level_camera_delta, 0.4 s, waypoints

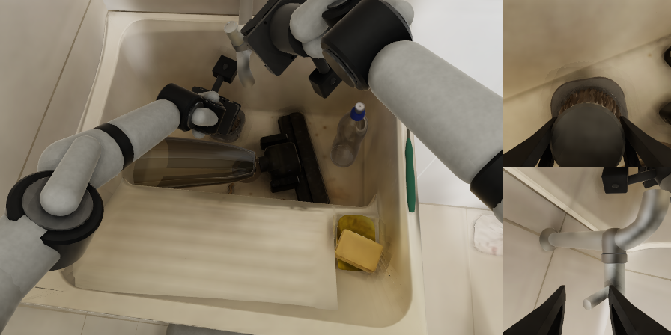R -14 410 409, -44 58 69, -69 27 -67, 36. L -107 721 466, 18 85 50, 89 8 -45, 49. Camera 811, -6 91 41, 100 6 0

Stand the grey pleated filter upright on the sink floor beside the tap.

R500500500500499500501 L516504504502505500494
